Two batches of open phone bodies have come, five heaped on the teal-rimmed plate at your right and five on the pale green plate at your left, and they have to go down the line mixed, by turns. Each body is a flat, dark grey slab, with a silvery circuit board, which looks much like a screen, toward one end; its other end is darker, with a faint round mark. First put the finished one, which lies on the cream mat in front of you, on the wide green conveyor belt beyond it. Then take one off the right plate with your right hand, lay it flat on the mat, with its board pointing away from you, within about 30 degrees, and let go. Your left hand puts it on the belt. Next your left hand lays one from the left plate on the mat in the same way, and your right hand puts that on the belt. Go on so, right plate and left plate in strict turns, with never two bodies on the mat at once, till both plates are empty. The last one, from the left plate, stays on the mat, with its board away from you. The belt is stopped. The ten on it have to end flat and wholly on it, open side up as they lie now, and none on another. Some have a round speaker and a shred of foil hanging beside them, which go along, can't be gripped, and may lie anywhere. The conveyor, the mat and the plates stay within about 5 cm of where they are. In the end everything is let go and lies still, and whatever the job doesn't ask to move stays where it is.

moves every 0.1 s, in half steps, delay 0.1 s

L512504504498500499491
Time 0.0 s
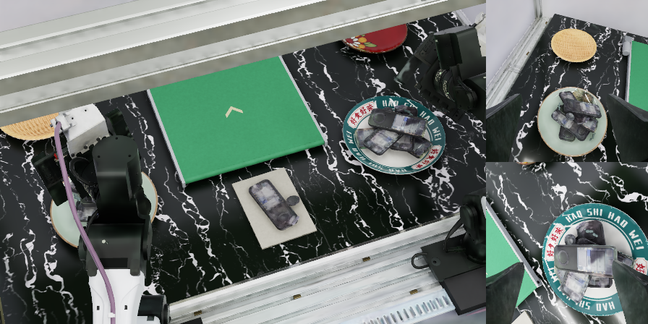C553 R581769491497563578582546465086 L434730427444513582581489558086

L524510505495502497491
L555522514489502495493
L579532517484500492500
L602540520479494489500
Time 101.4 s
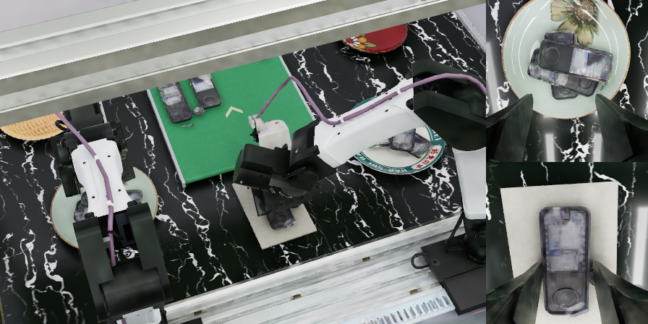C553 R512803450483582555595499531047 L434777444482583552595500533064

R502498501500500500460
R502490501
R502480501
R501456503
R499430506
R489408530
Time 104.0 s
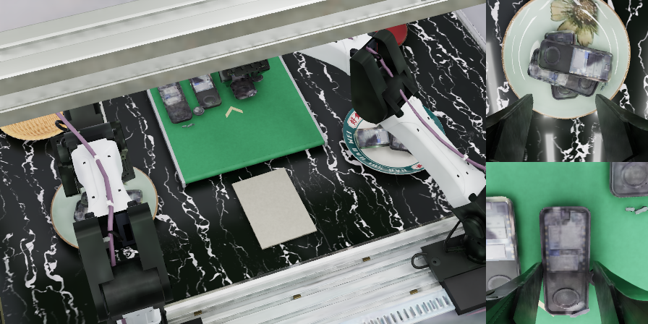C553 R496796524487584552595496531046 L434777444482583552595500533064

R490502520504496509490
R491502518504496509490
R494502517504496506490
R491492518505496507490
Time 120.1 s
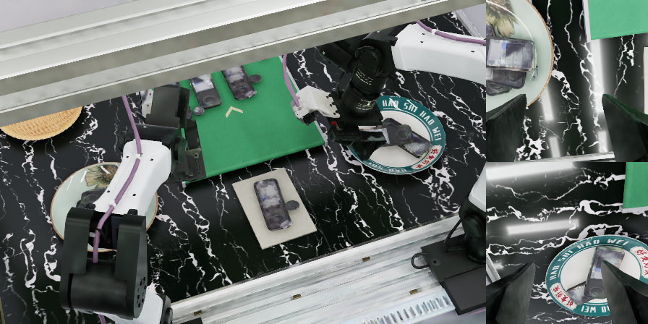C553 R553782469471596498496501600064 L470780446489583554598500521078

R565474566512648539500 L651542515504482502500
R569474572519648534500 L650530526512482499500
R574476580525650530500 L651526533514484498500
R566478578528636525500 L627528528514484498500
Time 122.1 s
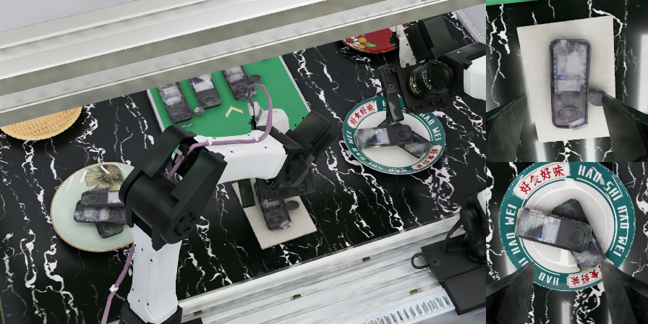C553 R575779485483583553595499532064 L510795450484581556597501526078

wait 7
L503506499
L506514501
L509524500497502501500
L513532502
L513530504
L513526504
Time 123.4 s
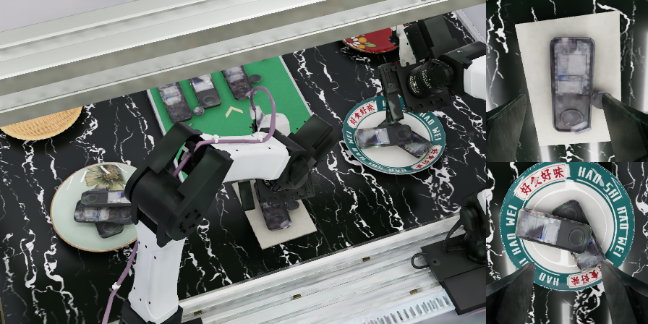C553 R575779485483583553595499532064 L510798450482582554597504525078

L511520505503502495500
L508520502
L504522497
L501526494
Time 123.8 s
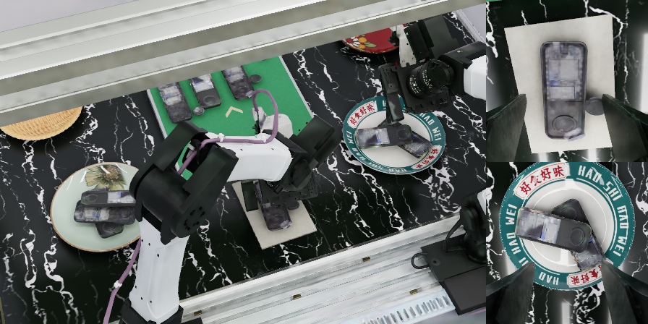C553 R575779485483583553595499532064 L512799451484581556597501526078

L497526492
L496524489
L496520489
L496518489
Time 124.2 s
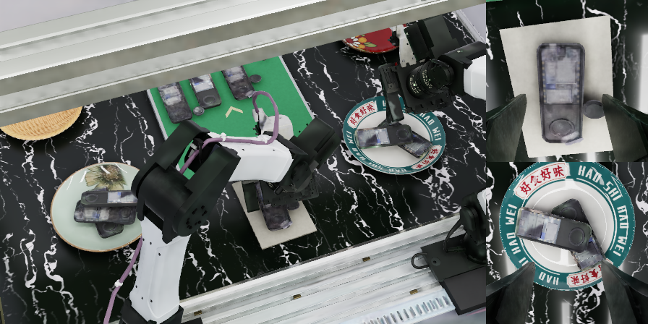C553 R575779485483583553595499532064 L512800451484581556597501525078

L496516489
L496516489
L496514489
L499510493
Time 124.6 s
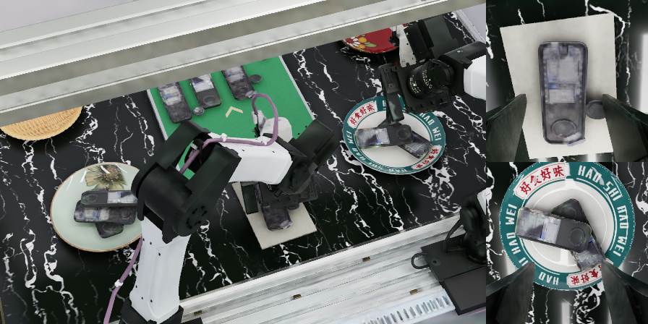C553 R575779485483583553595499532064 L511802450484582556597502525078

L502504496
hold
hold
hold
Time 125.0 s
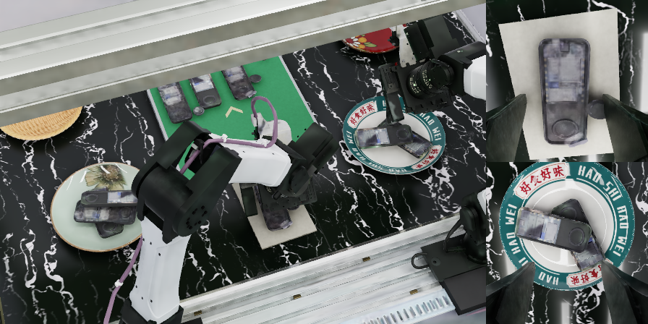C553 R575779485483583553595499532064 L511802450485582556597501525078

hold
hold
L500500500500500500460
L500500500500500500460
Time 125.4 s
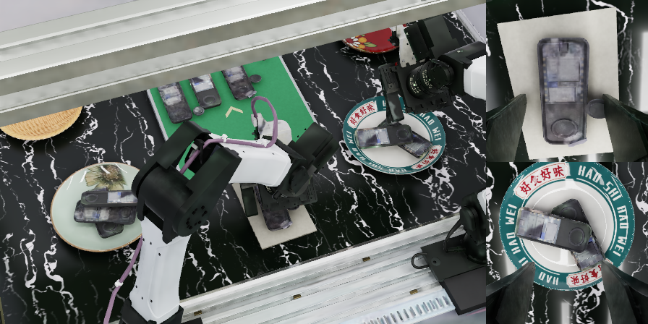C553 R575779485483583553595499532064 L511802450485582555597501525068

L500500500500500500460
L498500499500500500460
L498500499500500500460
L497500501500500500460
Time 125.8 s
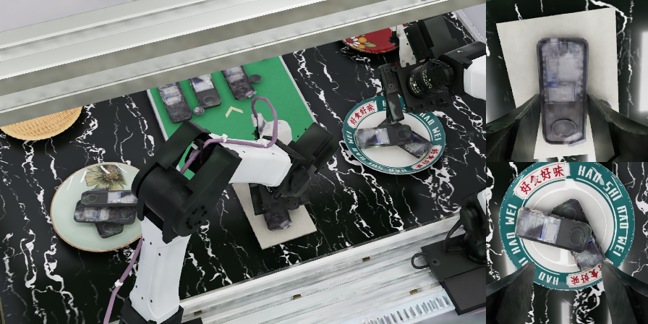C553 R575779485483583553595499532064 L511803450485582555597501525046

L497490501
L497482501
L498458504
L497434505
L496408527500498500490
L496384554
L494382597506494496490
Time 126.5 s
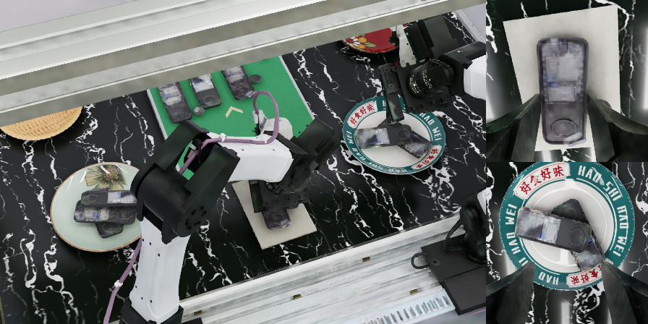C553 R575779485483583553595499532064 L513795453485583554597502525046

L477394627505492498490
L467430642502490501490
L463470640495492506490
L469506621489494508490
